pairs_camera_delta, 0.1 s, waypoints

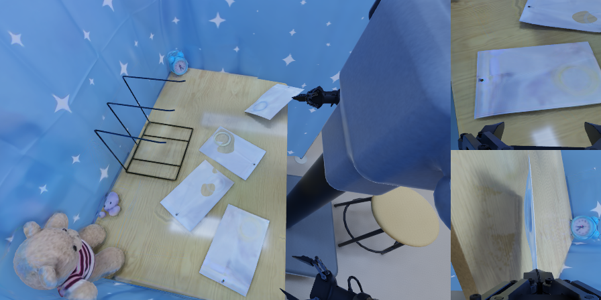R 303 -232 914, -84 -12 53, -31 -70 -65, 2. L 173 340 568, -60 4 80, 51 -74 43, 89. Camera 764, 0 -50 -87

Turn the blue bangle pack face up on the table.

R: position x=-30 y=-18 z=-29 rotation rx=-9.2 ry=-1.3 rz=+2.5 grip=-2 | L: position x=+0 y=+0 z=+1 rotation rx=-0.1 ry=+0.1 rz=-0.1
